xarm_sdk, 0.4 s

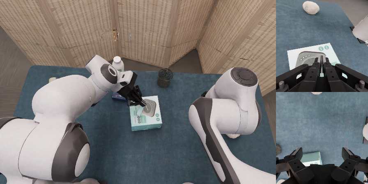R 332 -250 301, 0 0 -100, -100 1 0, 85. L 423 0 179, -31 -71 -64, -95 21 22, 2. Camera 75 24 1047, 43 0 -90, 4 -100 2
right.set_servo_cartesian([331.7, -250.0, 301.2, 179.8, 0.2, -90.6])
right.set_gripper_position(849)
left.set_servo_cartesian([422.6, 0.5, 179.0, 160.7, -47.6, -88.0])
left.set_gripper_position(19)

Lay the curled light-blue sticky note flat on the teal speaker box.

left.set_servo_cartesian([434.1, -9.7, 155.5, 140.9, -58.0, -70.0])
left.set_gripper_position(0)
